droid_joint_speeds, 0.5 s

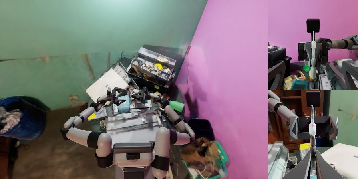R joints -13 49 -19 -121 51 5 -58, 432 -3 258, 0 100 7, 100 0 0, 7. L joints -50 59 -67 -97 80 -34 -66, 432 58 277, 0 -98 22, -100 0 0, 89. Camera -128 -7 1247, 53 -1 -85, -3 -100 -1

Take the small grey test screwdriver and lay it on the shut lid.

[0.00, -0.01, 0.00, 0.01, 0.00, -0.01, -0.01, 0.99, -0.09, -0.16, -0.03, -0.09, -0.13, 0.07, 0.29, 0.25]
